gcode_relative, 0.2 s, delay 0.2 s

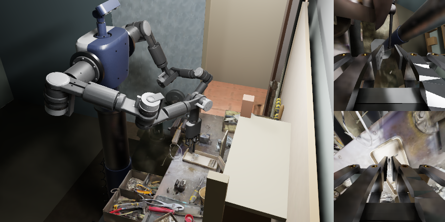R 488 -34 59, 0 1 -100, 50 87 1, 8. L 320 203 36, -45 -44 -78, -89 12 44, 25. Camera 782 -1242 1161, -28 78 -56, 94 34 0

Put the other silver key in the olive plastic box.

T1 G91 G1 X0.1 Y0.9 Z-11.5 A0.0 B0.0 C0.0 S3.2
T2 G91 G1 X0.0 Y0.0 Z0.0 A0.0 B0.0 C0.0 S25.9
